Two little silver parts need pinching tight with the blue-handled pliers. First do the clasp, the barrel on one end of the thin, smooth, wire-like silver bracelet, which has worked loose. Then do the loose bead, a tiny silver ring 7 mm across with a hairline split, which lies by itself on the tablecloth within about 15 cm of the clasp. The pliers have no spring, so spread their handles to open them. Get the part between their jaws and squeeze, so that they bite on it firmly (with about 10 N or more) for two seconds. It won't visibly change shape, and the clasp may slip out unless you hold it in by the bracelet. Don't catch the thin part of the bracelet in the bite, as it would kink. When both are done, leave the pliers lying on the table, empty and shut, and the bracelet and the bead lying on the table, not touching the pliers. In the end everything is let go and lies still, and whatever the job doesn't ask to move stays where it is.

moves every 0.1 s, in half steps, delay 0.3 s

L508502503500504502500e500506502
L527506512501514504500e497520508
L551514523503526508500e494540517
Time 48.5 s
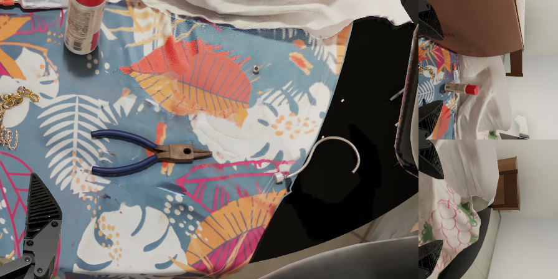C563 R598660384477525594597502524093e622654239 L489662319505525597600498495093e491610178

L572526532502536514500e490556527
L586534535500544518500e489570537
L590542534499550520500e488578547
L584552533497552524500e487582557
L572562532492550527500e485584567
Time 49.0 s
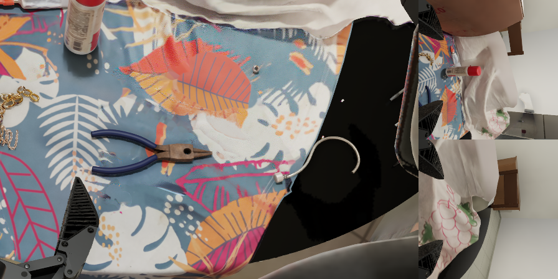C563 R598660384477525594597502524093e622654239 L499665323520526595597505478093e490616181

L554564531490548531500e482580574
L534564531490544531500e481574580
L516558532488538531500e483566583
L498552532486530530500e485556581
L488538531486524526500e486544575
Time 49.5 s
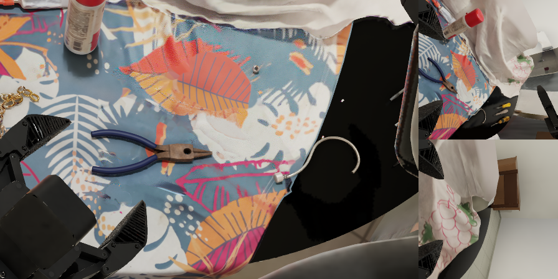C563 R598660384477525594597502524093e622654239 L520683330555543572570524432093e486637198

L482528526489518521500e488534563
L483518522492512515500e490522547
L490510515495506509500e492514529
L497502508e496506512
hold
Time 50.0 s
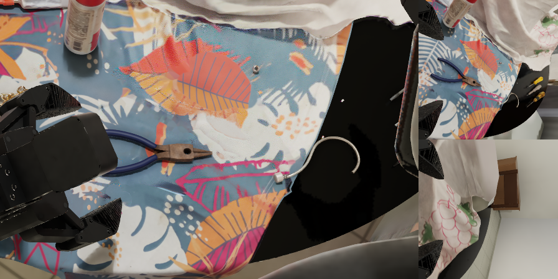C563 R598660384477525594597502524093e622654239 L518694336556565551545528415093e483649215

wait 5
R500500500e500500500
R496498503502496498500e500500502
R491494507506490497500e497502504
R489492509509486495500e497502506
R487494506509482493500e495502507
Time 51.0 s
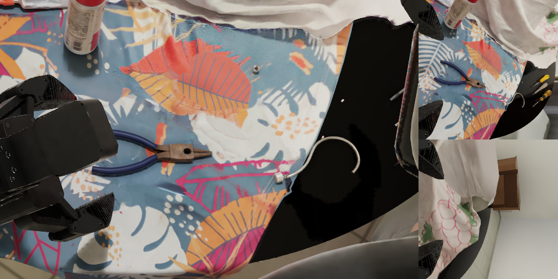C563 R597660384476525594597501524093e622654239 L517695337555567550543528414093e482651218

R481498504511478491500e493504507
R476504499511474489500e493504509
R471514490508470487500e494504511
R470520484506466483500e494504513
R467530474507464481500e492504513
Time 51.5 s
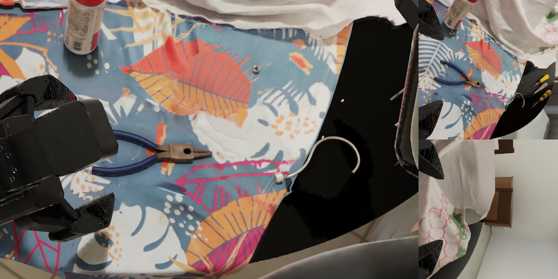C563 R592658385461519590591492541093e621654241 L517695337555567550543528414093e482651218

R466544465503462478500e491504511
R468558455499460478500e492504513
R473564448497460475500e492504513
R478574441493462475500e492504511
R484574435491462477500e492504511
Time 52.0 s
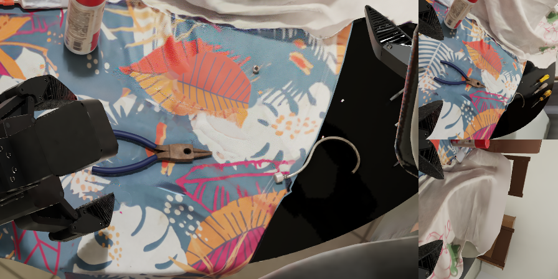C563 R582666377435524573568475569093e619655244 L517695337555567550543528414093e482651218

R490574434489464476500e492502511
R498570437489468478500e495502509
R502560442490472481500e495502507
R506550452490478485500e495502505
R505536464493484489500e495502505
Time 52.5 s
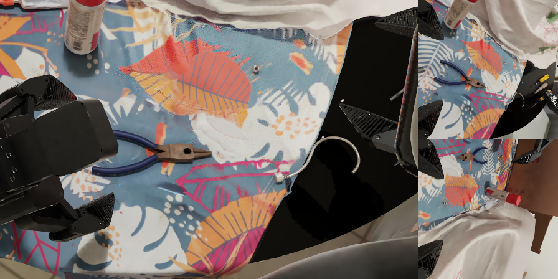C563 R576685360422545543532469590093e618656246 L517695337555567550543528414093e482651218

R505520480497492494500e498500502
R501508494e498500502
hold
hold
hold
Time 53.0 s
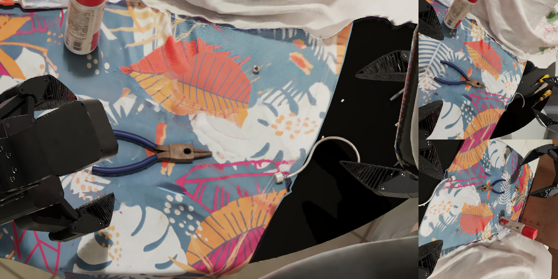C563 R577695350422555528514472595093e617656248 L517695337555567550543528414093e482651218

hold
R491512489493496495460 L505514505491508509460
R483524476487492490460 L509526511482514518460
R475522473485488490460e538496505 L514520520482516518460e449516584
R477522475485488490460e551494509 L516518518482518518460e448510588
R486514482493490493467 L509512511491512511460
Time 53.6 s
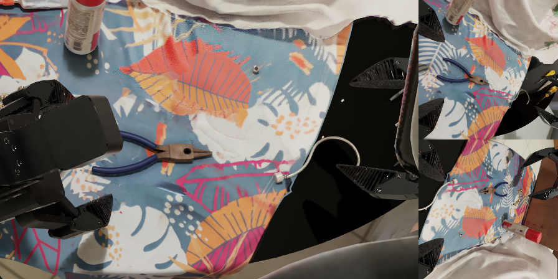C563 R576697348423559525512476596079e617656248 L517698337554572544539525411078e481652222

R486512486493492493477 L511510511491510509464
R490514487489492492489e540492515 L507516507484512512478
R487510488491492493500e552490517 L508508513488512513491
R492510487493492491500 L505508509491510511500
R488508486493492493500 L505510505489510511500e479496552
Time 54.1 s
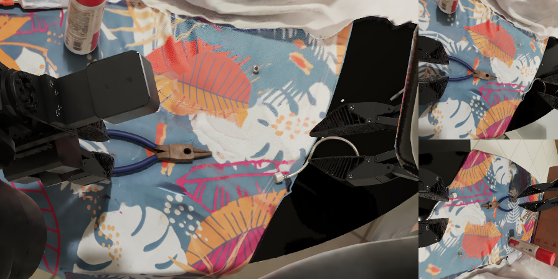C563 R572702343426566512504486599025e624655250 L519703339548584526525516404014e473654238

R491508491493494495500e531492522 L505510507489510511500e479492556
R495506495495496495500e540490521 L503506506493508509500
R497508492491490491500 L503506504488510513500
R500500500500500500500 L500500500500500500500
R500500500500500500500 L500500500500500500500
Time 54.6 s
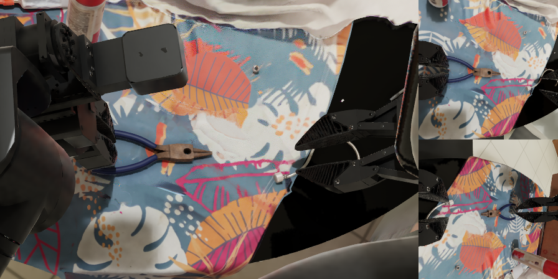C563 R569704340428569504499493600024e631654254 L520705341541590513515508401007e470654252

R507494511 L494506487494500503500
R507494509
R503494506
R501494506
R501494504
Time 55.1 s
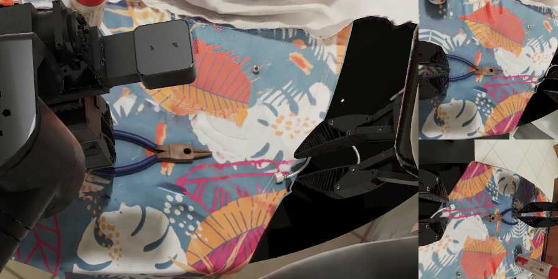C563 R570705339430571499496498600024e629655255 L520706340538592509512504401007e469654255

R502494502
R500496500
R500500498
hold
hold
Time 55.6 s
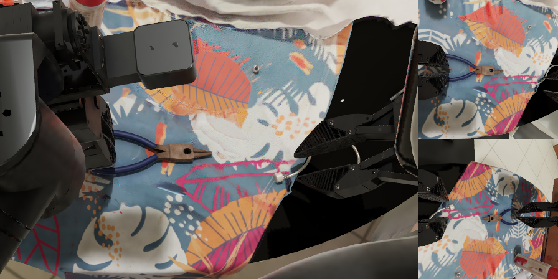C563 R570705339430571499496497600024e629655255 L520706340538592509512504401007e470654256

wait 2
L501504504496506503500
L505508509491510507500
L502506512493508507500
L503508506497504504500e482488528
L500514502e476488515
L494512499
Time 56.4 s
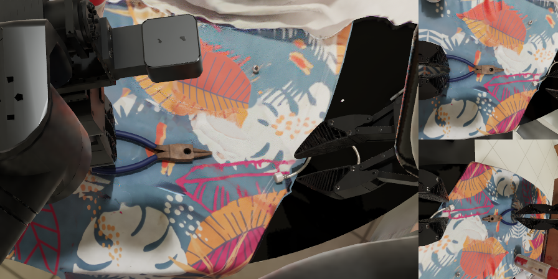C563 R570705339430572500496497600024e630654254 L520707341535593504508501400007e469653259

L496510499
L498510502
L498510500e485492508
L500508500e483490510
L496508501
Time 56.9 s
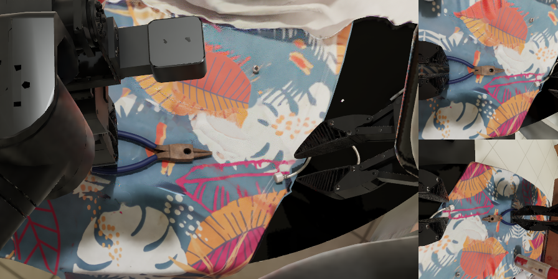C563 R570705339430572500496497600024e630654254 L521709341535594503507500400007e467652262

L500500500
L500500500
hold
hold
hold
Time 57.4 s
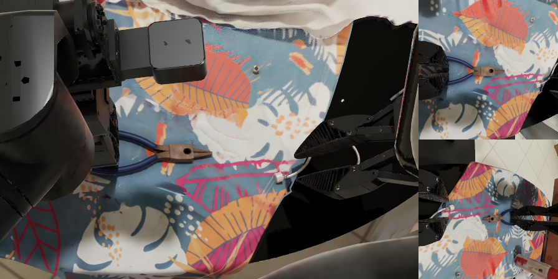C563 R570705339430572500496497600024e629655254 L521710342535594503507500400007e465651264

R499502504500502498500e480506497
R497512508499508496500e433514491
R493518505495512495500e397518488
R492516499492510497500e411510490
R496506501496506499500e458504497
R497500504
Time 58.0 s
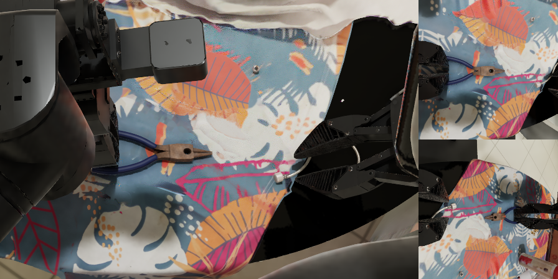C563 R570707339433574501499498600024e623656253 L521710342535594503507500400007e465651264

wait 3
R500502502
R501504504502502502500
R500506502e536496501
R500508498e548496502
R503510492
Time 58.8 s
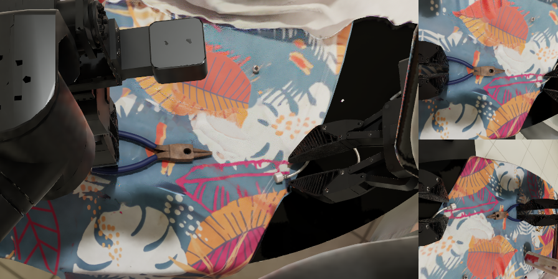C563 R569709339433575502503500600024e613657252 L521710342535594503507500400007e465651264

R499508496
R498508498e537494507
R500500500
R500500500500500500500
hold
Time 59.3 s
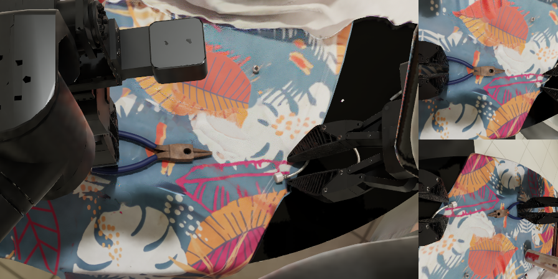C563 R569710340432574503504499600024e619657252 L521710342535594503507500400007e465651264

hold
hold
Re488502498
R501500492498498498486 L496500499500500500518
R504500486496496497486e536492503 L492500499500500500518
R503500492498496498480e550490506 L494500499500500500531
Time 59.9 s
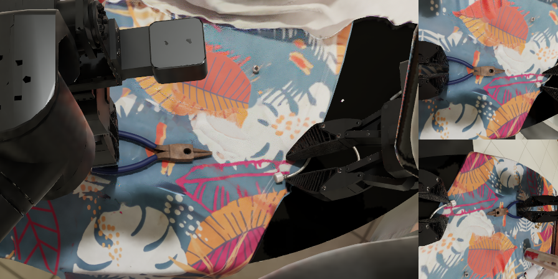C563 R569710340432573503504499600024e624656253 L521710342535594503507500400007e465651264

R505502495500496498486 L494500499500498500523
R500502498500498498494 L498504498500498500534e485492504
Re529492506 L500506498500500500524e485492506
R500496498e535490507 L499502496500502502515
R502490498 L501500496500500500505
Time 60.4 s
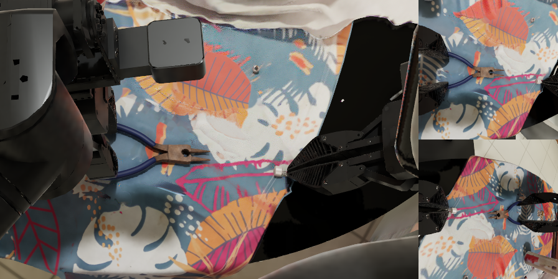C563 R569709339433574501503500600002e628655254 L521710342535594503507500400042e465650264

R500500500500500500499 L500500500
R500500500500500500499
R501500494
hold
hold
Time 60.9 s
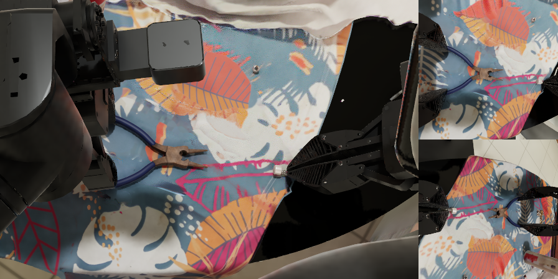C563 R569709339432574502503501600002e630654254 L521710342535594503507501400060e463650265

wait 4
R481500506500496500499e479506509
R436500514502488500499e434518528
R394490520502482500499e400520543
R399486515502482502499e412514541
R446488509502492502499e457504521
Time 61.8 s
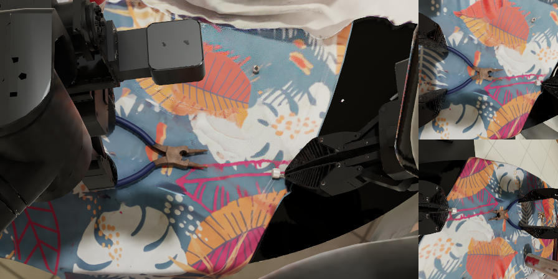C563 R566709339433575500501501600002e627655255 L521710342535594503507501400061e463650265

R487496504
hold
hold
hold
hold
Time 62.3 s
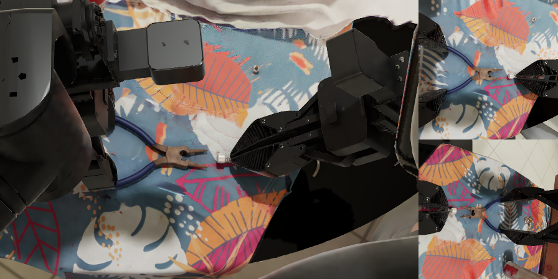C563 R552708341434575495492500600001e614658261 L521710342535594503507501400061e463650265

hold
hold
hold
hold
R494504501e500500502
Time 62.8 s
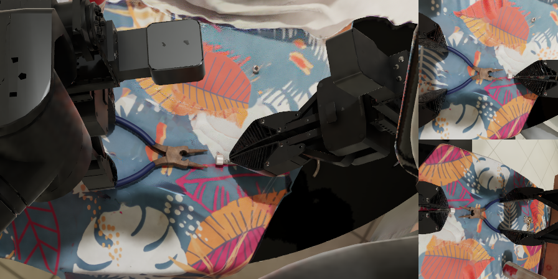C563 R552708341434575495492500600000e613658261 L521710342535594503507501400061e463650265

R482510502e497500504
R478514499e497500504
R486508498e498500500
R496504499
hold
hold
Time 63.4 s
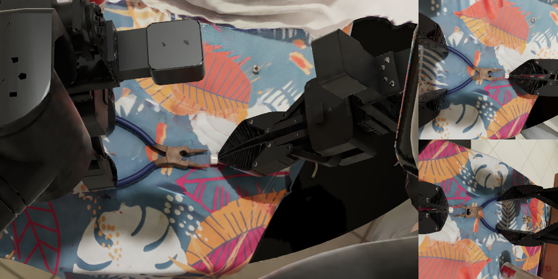C563 R549709341433574495492500600000e613658261 L521710342535594503507501400061e463650265

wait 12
R498502500e500500500
R490500501e499500504
R488500500e499500506
R492502499e499500504
hold
hold
hold
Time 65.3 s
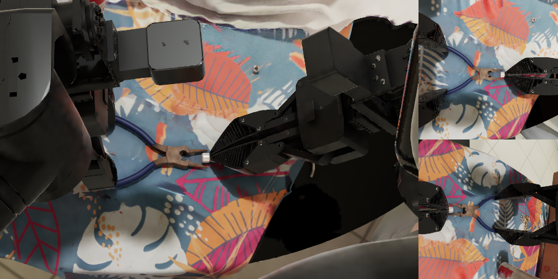C563 R547709342433574495492500600000e613658262 L521710342535594503507501400061e463650265

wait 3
L500494500
L500488500498500502500
L500486500
L504486503
L512500498500508500532e488492513
L518510498500512500532e490490517
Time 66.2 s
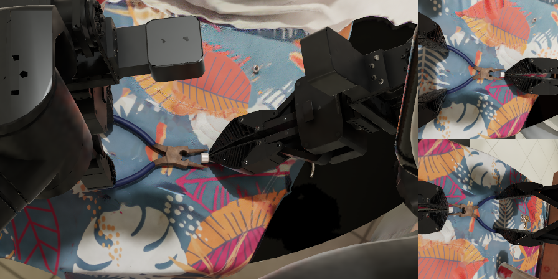C563 R547709342433574495492500600000e612658262 L520709342534594502508500400061e463649265

L512508500500508500524
L510510499500506500509
L512512500
L512510498500504500500
L510510497
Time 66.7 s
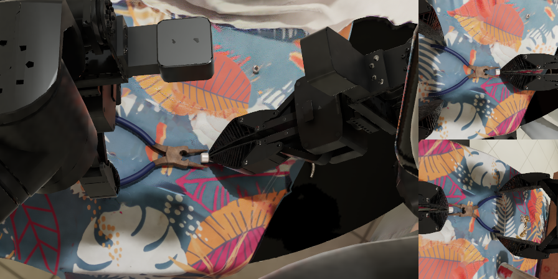C563 R547709342433574495492500600000e613658262 L523709342535594501503500400091e462648268

L506514499
L506514497e495496505
L507512495e495496505
L500510498
L500506500
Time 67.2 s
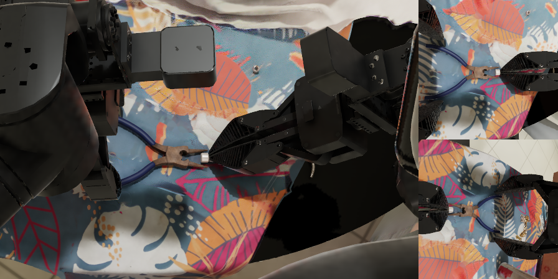C563 R547709342433574495492500600000e613658262 L524712342535594501501500400093e462648268

L502502498
L502502498
hold
L504500499
hold
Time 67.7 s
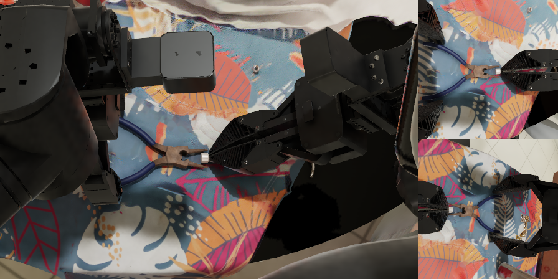C563 R547709342433574495492500600000e613658262 L524714342534594500501500400093e462648268

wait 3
L502496500500500500494
L504494499500500500494
L502492500500502500489
L500492500500502500491
L498492500500500500488
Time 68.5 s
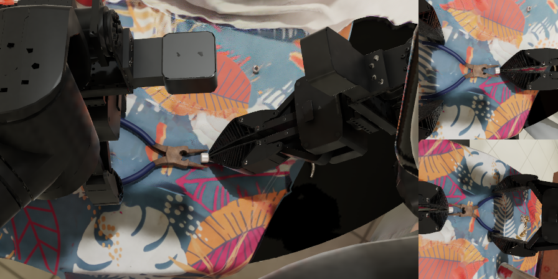C563 R547709342433574495492500600000e613658262 L524714342534594500501500400092e462648269

L496494499500500500491
L496494501500500500488
L496494501500500500492
L496494501502500500486
L498496502502500500486
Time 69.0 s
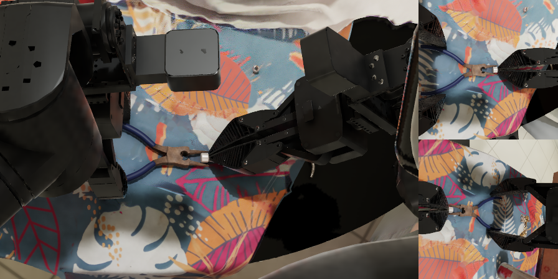C563 R547709342433574495492500600000e613658262 L525712341534594500500500400075e462648269

L498498502500498500486
L498500502500498500493
L498500502500500500493
L498498502500500500493
hold
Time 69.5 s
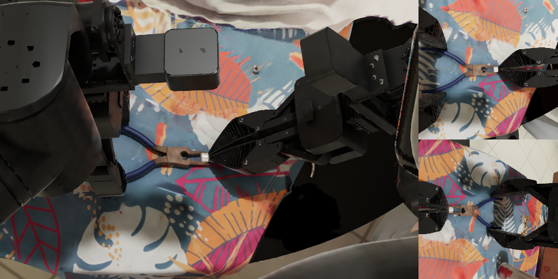C563 R547709342433574495492500600000e613658262 L524712341534594500500500400071e461648269

hold
hold
hold
hold
hold
hold
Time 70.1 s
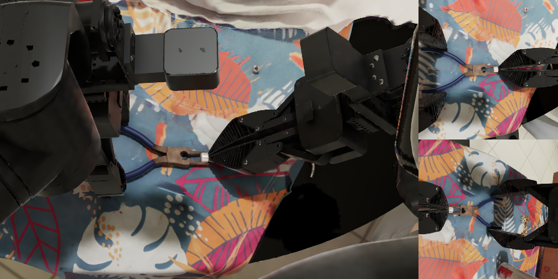C563 R547709342433574495492500600000e613658262 L524712341534594500500500400070e461648269

hold
hold
hold
hold
hold
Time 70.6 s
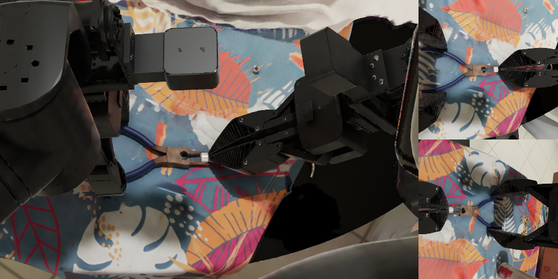C563 R547709342433574495492500600000e613658262 L524711341534594500500500400070e461648269

hold
hold
hold
hold
hold
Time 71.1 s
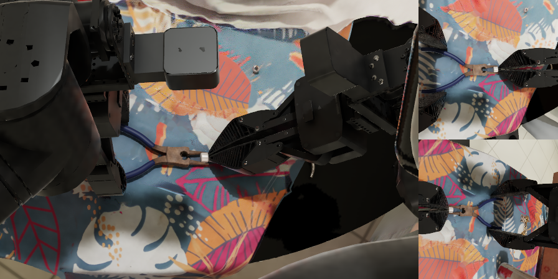C563 R547709342433574495492500600000e613658262 L524711341534594500500500400070e461648269

hold
hold
hold
hold
hold
